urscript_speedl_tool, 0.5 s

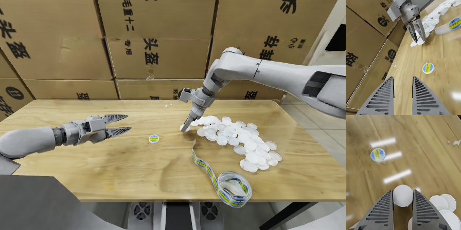R 67 505 547, -33 94 12, 34 -1 94, 51. L -209 420 476, 57 41 72, 30 71 -64, 48. Base. Camera 564, 0 62 79, 100 -1 0

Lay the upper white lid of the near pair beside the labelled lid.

speedl(in_tool([0.065, -0.061, 0.044, 0.02, 0.13, 0.01]), a=5) # right
rq_move(159) # right
speedl(in_tool([0.000, 0.000, 0.000, 0.00, 0.00, 0.00]), a=5) # left
rq_move(155) # left
set_base([0.000, 0.000, 0.000])
